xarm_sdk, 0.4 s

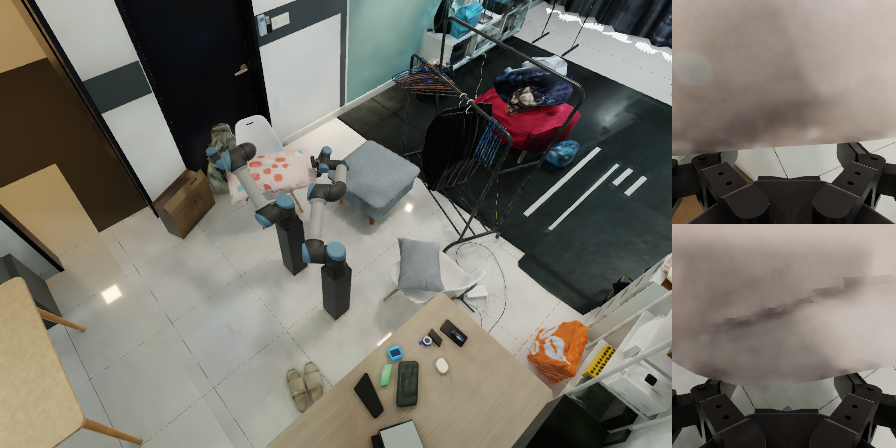R 494 558 512, -14 33 -93, 47 85 22, 82. L -80 959 532, 14 -6 -99, -42 -91 0, 85. Camera -817 -1176 2728, 39 45 -80, 75 -66 0
right.set_servo_cartesian([494.2, 557.6, 511.6, 166.5, -16.1, 154.8])
right.set_gripper_position(823)
left.set_servo_cartesian([-79.7, 959.2, 532.2, 179.9, -8.6, -24.7])
left.set_gripper_position(847)

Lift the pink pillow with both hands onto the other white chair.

right.set_servo_cartesian([489.4, 561.0, 515.7, 166.2, -16.2, 155.3])
right.set_gripper_position(824)
left.set_servo_cartesian([-79.6, 959.1, 532.2, 179.9, -8.6, -24.7])
left.set_gripper_position(846)
